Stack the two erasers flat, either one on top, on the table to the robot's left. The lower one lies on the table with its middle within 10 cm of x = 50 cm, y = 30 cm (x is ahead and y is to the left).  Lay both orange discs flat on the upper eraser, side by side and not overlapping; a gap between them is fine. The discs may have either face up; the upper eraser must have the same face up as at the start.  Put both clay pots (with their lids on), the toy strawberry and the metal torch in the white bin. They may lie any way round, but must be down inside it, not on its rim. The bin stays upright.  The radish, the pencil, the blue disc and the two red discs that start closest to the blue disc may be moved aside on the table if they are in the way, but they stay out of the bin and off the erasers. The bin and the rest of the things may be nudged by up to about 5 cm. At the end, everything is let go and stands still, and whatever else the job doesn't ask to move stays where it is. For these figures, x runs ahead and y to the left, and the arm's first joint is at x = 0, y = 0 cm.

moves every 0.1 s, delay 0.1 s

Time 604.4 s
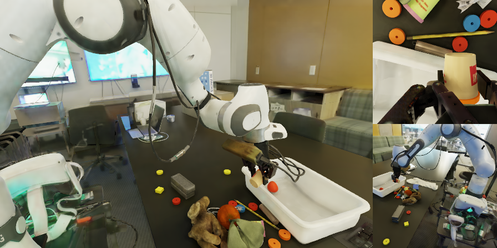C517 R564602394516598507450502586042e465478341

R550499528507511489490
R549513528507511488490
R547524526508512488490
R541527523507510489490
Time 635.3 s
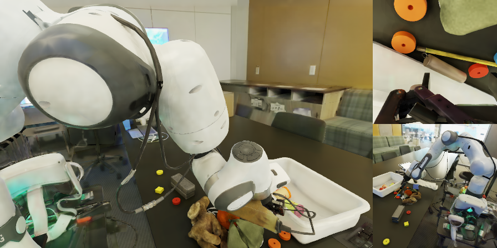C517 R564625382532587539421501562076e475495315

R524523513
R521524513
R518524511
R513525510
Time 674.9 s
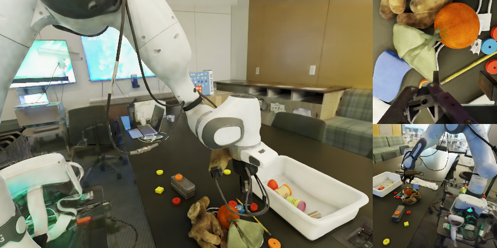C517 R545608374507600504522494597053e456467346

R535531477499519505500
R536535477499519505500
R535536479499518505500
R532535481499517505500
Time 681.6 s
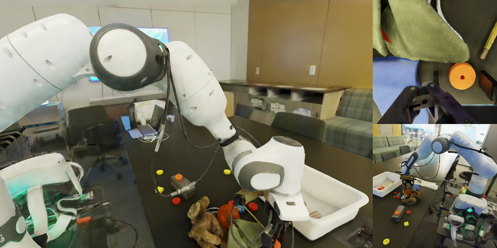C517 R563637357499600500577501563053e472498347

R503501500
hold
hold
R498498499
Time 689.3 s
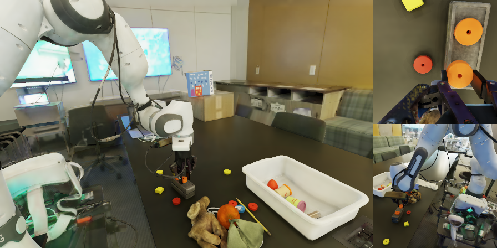C517 R494619423497600499577503563034e435468373

R511511506500500497490
R511513506501500497490
R512511507501500497490
R512509508501500497490
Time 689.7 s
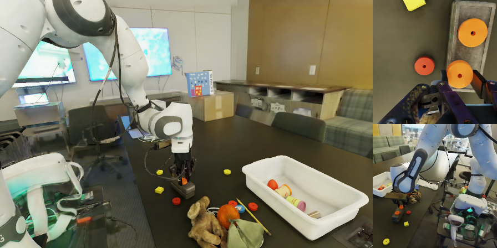C517 R493621422497600499577503563034e436469374

R513506508501500497490
R513504508501500497490
R513503508501500497490
R513503508501500497490
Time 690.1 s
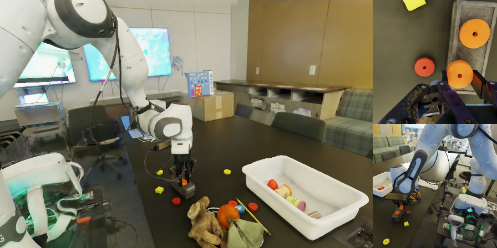C517 R493622422498600499577503564034e436470375

R511504506
R508504503
R506503501
R504501499
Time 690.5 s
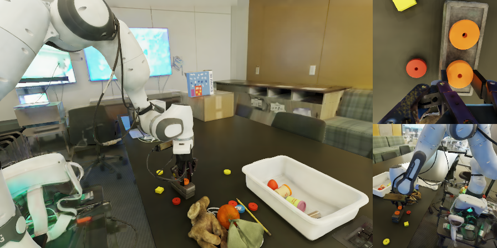C517 R495623425499600500577501564034e436471375

R502499498
R501498498
R500498498
R499498498
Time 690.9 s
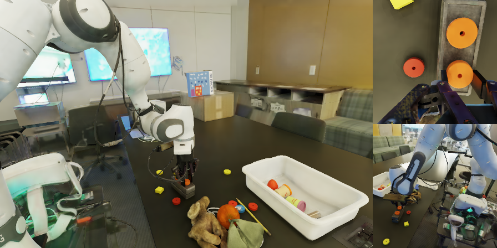C517 R496623424500600500577500564034e437472376

R499498499
R499498499
R499498499
R499498499
R498498499
R498498499
R498498499
R498498499
R498498499
R498498499
R498498499
R498499499
R498499499
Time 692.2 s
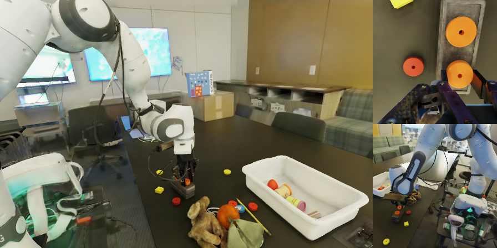C517 R497623424500600500577500564033e437471376

hold
hold
hold
hold
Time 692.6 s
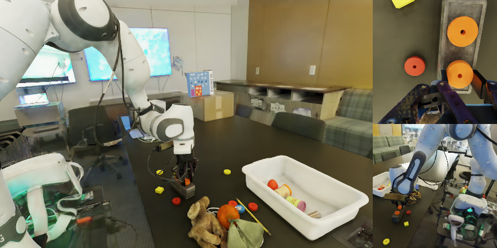C517 R496623424500600500577500564033e437471376

hold
R498501499
R497501498
R497500499500500500520
R498500500500500500520
R499499501500500500520
R500500501500500500513
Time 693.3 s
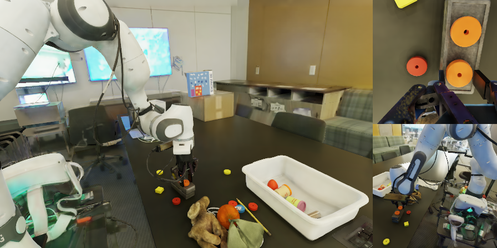C517 R495623424500600499577501564044e436471375

hold
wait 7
R500494500
R500488500
R500472500
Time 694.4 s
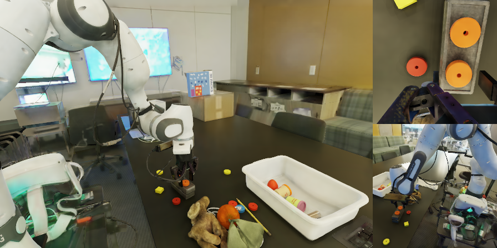C517 R496622424500600499577500564053e436470375

R499457498
R498446497
R497440496
R495450495
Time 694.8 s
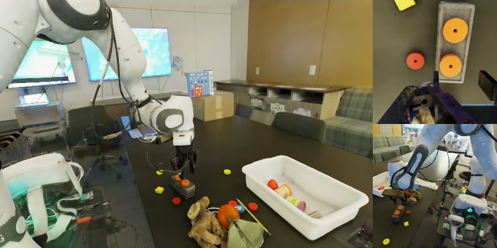C517 R497612425501600500577500564053e433465372

R495462494
R495480494
R496492495
R497499496
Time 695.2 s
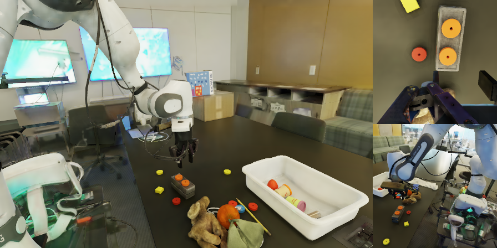C517 R496600425500600500577500564053e429458367

R498501497
R499500498
hold
hold
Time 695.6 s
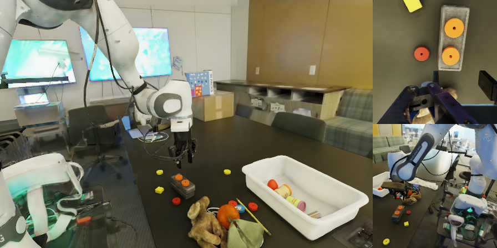C517 R495600424500600499577500564053e429458366

hold
hold
hold
hold
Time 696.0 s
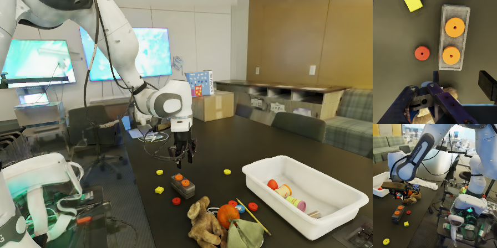C517 R495600424500600499577501564053e429458366

hold
hold
hold
hold
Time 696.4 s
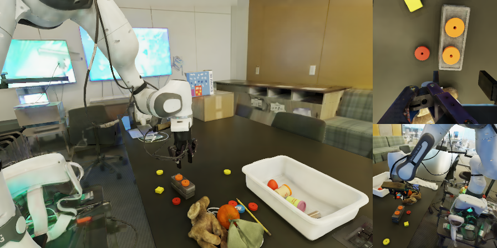C517 R495600424500600499577501564053e429458366

hold
hold
hold
hold
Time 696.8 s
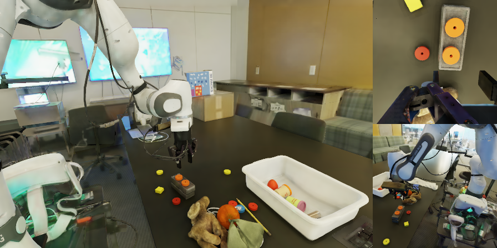C517 R495600424500600499577501564053e429458366

done
